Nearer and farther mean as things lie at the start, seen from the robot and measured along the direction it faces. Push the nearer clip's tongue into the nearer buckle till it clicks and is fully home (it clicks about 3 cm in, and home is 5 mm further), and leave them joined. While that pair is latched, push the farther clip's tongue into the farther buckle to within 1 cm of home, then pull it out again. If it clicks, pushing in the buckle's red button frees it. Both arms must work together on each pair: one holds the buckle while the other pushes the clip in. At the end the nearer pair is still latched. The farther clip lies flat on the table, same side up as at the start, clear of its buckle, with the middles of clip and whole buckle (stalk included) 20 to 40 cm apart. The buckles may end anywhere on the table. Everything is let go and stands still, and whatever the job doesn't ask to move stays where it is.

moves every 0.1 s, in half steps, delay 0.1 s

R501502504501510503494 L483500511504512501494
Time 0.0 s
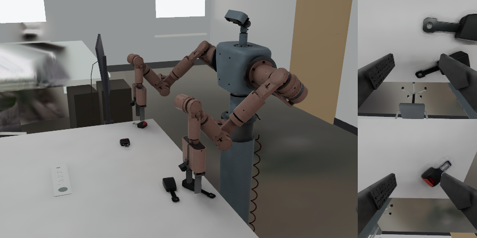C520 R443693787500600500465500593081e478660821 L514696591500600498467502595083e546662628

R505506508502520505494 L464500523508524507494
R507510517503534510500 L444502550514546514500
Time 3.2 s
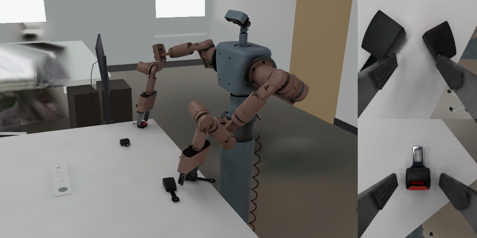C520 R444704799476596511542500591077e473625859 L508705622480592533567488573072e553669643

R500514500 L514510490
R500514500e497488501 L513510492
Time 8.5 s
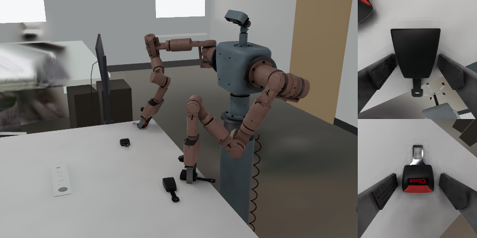C520 R445709799454586521542500591077e462606840 L514712636499600500522500598076e563678641

Le498500482
Le498500482
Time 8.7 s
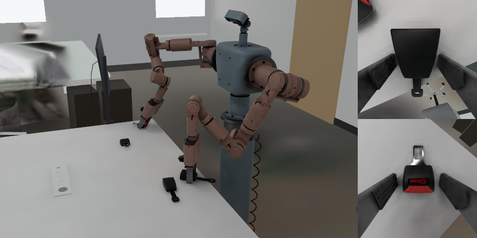C520 R445709799454586521542500591077e462605840 L514712637499600500522500598076e563678641

R500500500500500500460 L500500500501500498460
R500500500500500500460 L500500500501500498460
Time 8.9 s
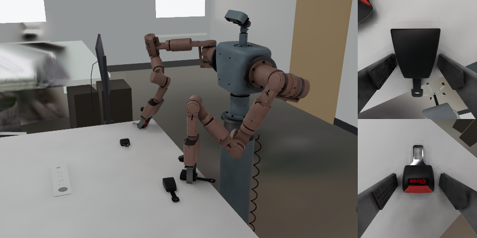C520 R445709799454586521542500591066e462605840 L514712636499600500522500598065e563678641

R500500500500500500460 L500500500500500500460
R499500502500500500460 L500500500500500500460
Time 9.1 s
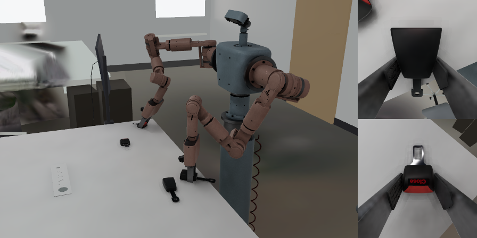C520 R445709799454586521542500591051e462605840 L514712636500600501522500598049e563678641

R500500500500500500460 L501500498500500500460
R500500500500500500460 L500500500500500500460
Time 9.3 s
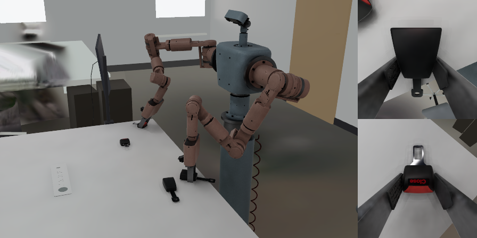C520 R445709799454586521542500591051e462605840 L514712636500600500522500598049e563678641

R507484481506486496490 L491494507500502500490
R513468464513472492490 L483488513500504500490
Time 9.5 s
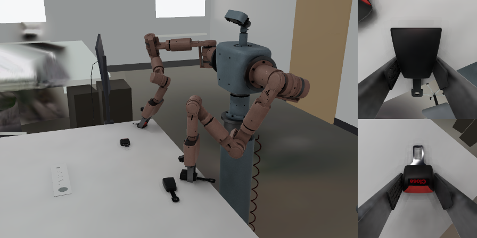C520 R445709799454586521542500591051e462605840 L514712636500600501522500598049e563678641

R521464435517448483490 L468476525500510500490
R529466415517428472490 L457468538500516500490e457470482
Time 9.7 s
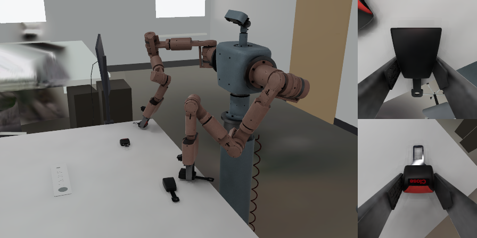C520 R447706794456587520526491596051e461601836 L512710638500600500524500597049e560676641

R529480408507422469490 L451470554499526502490e454468479
R527492412501420468490 L452476561499538502490
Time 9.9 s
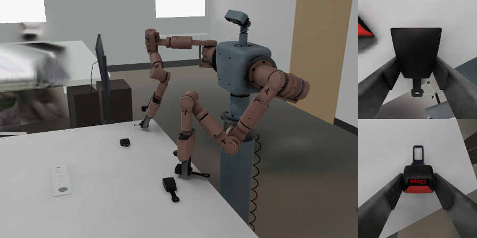C520 R450703785461591513496484599051e461597833 L507707643500600501531499595049e556673641

R528498417496420471490 L456488574498544499490
R528498417492420474490 L462496582498546499490
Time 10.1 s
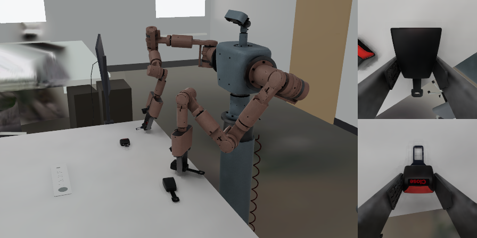C520 R454703775470595503463486592051e461594834 L502706650500600500544500590049e552670640

R527498418488418481490 L466498583498546499490e463466491
R527498418485418484490 L466498583500546500490e459460485
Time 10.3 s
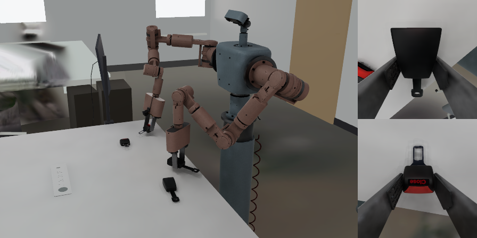C520 R457703766479598492435493575051e462594836 L499705659501600500559499581049e549667642

R529498419481418487490 L464498576498548499490
R530500417476420489490 L465498579498548499490
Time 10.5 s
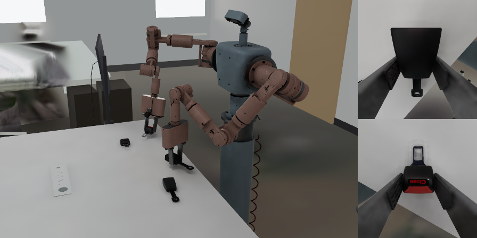C520 R460702758489598481413500550051e462596838 L495706667501600500572499569049e545663641

R530500417472422496490e503562516 L466498583498546499490e449438499
R532500418468422499490e503574510 L464498581498546499490
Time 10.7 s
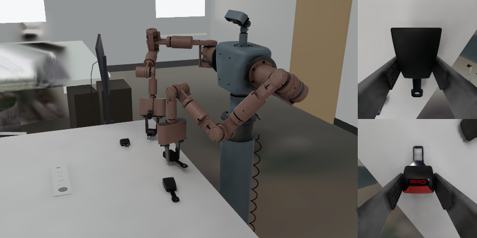C520 R463702749499596471402505520051e462600839 L492706676502600499583499556049e540657642

R536506411468428501490 L467502569497538501490
R537512405467436503490 L469508561499526502490
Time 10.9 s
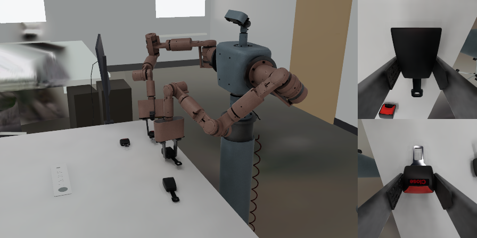C520 R466702740508592461401504489051e462607839 L488706684502600499591499542049e535649641

R534516419480464501490 L478510543499514502490
R527520437492492497490 L485508524
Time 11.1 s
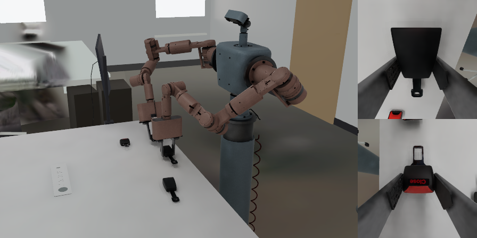C520 R469703731516588454405501469051e462614837 L486708690501600499594499534049e531642641

R517512466e499524474 L492504510
R506504489 L496500501
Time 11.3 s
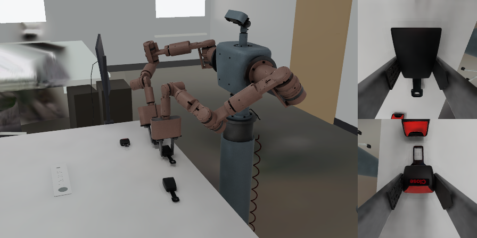C520 R472705725517586452406501466051e462616833 L485709692501600499594499533049e529638641

L500500500
hold
